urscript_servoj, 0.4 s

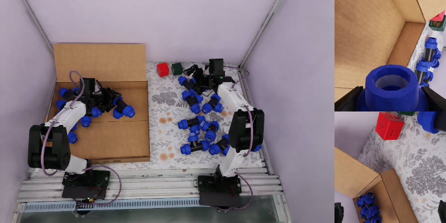R joints 10 104 83 -25 -29 57, 468 -142 194, 52 58 -63, -33 -54 -77, 92. L joints -1 81 49 -18 31 -58, 355 210 140, 53 -53 -66, 48 -45 75, 55. Camera -182 3 989, 50 -5 -87, 3 -100 7
servoj([0.1750, 1.8133, 1.4454, -0.4319, -0.5097, 0.9923]) # right
rq_move(2) # right
servoj([-0.0233, 1.4193, 0.8503, -0.3100, 0.5449, -1.0183]) # left
rq_move(104) # left

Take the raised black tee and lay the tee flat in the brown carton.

servoj([0.1181, 1.9609, 1.6823, -0.7400, -0.3309, 0.8976]) # right
rq_move(0) # right
servoj([0.0586, 1.3553, 0.9040, -0.6056, 0.3977, -0.9040]) # left
rq_move(146) # left
